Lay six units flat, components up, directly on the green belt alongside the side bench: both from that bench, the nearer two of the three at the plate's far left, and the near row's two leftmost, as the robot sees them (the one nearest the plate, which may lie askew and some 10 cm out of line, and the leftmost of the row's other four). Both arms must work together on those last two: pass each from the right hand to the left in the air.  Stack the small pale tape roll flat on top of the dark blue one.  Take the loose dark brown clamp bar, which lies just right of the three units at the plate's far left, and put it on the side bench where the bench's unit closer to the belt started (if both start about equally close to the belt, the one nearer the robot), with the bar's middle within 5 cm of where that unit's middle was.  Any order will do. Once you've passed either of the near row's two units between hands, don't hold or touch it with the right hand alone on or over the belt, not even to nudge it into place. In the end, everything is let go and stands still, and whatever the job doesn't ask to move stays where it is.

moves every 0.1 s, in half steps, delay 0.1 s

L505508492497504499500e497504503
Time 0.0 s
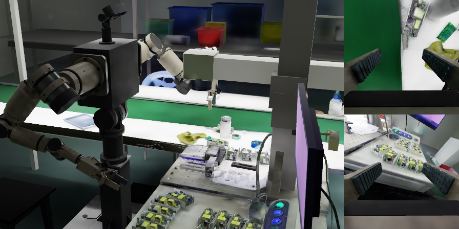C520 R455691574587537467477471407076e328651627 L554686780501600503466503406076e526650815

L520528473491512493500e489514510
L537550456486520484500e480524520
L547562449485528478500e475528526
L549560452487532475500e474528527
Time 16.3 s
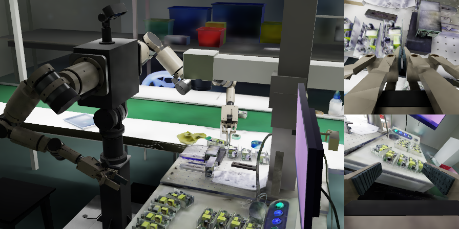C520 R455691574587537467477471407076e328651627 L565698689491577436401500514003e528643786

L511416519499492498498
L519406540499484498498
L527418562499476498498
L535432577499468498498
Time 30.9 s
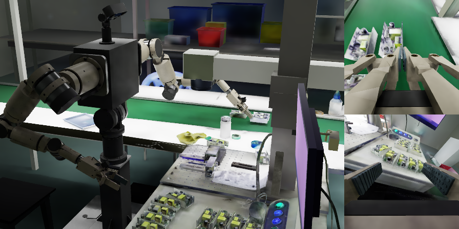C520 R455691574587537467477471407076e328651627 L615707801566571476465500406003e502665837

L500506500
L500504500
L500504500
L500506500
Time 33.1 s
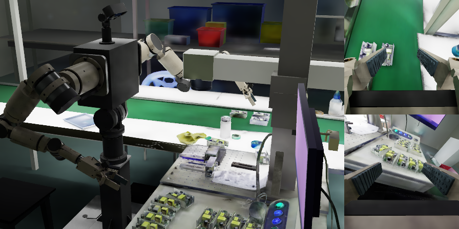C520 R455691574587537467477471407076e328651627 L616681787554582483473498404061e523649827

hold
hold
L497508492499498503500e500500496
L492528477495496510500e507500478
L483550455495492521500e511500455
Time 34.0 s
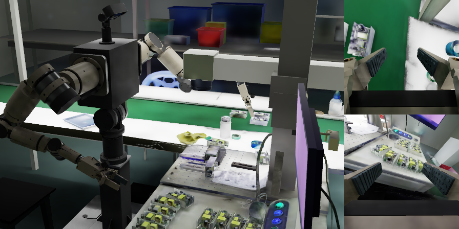C520 R455691574587537467477471407076e328651627 L609696770534593485485489402061e528646809

L427548401506490534500e511472402
L425534411511492530500e504468407
L427522424513494525500e501466415
L436510441513496519500e495468429
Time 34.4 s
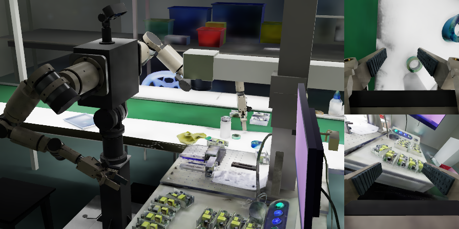C520 R455691574587537467477471407076e328651627 L593706751512599493496494400061e530640789

L451502458511496513500e496474448
L472500476507498506500e497484469
L490500491e498494490
hold
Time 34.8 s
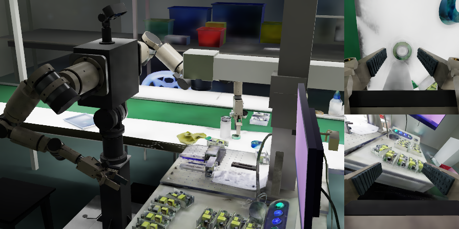C520 R455691574587537467477471407076e328651627 L585707743504600500498500400061e530635779

hold
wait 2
L500512500499506503500
L502524499500514504500
L502524499501512502500
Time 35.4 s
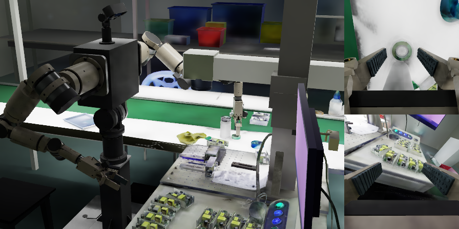C520 R455691574587537467477471407076e328651627 L585709743503600500494500400061e530635779

L499522498501508502500
L500522500
L500516500
L498508488
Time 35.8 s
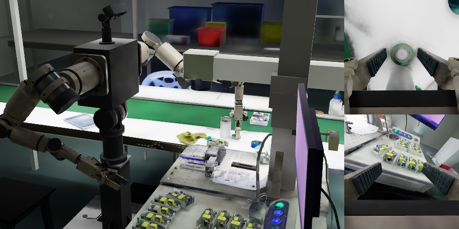C520 R455691574587537467477471407076e328651627 L585714743502600500489500401061e530632777

L497502475499500498500
L497498475e495500487
L497500475500500496500
L499498473
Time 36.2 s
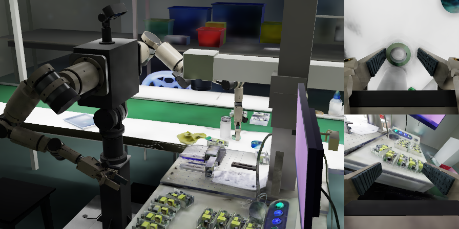C520 R455691574587537467477471407076e328651627 L585714739503600500489500401061e529631774

L496500472499500496500
L498498477e495504493
L497502480499500498500
L497498475500500496500
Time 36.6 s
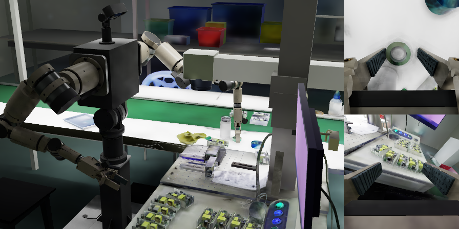C520 R455691574587537467477471407076e328651627 L584714733506600499490500401061e528632772

L497498475500500494500
L498500484
L497500486499500498500
L498498482500500496500
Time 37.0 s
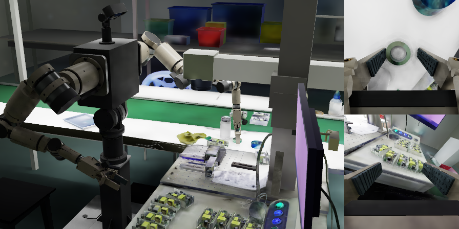C520 R455691574587537467477471407076e328651627 L584714729509600499490500401061e527632770

L498500482500502494500
L498500484
L499502492
L499498492500500494500e499522513
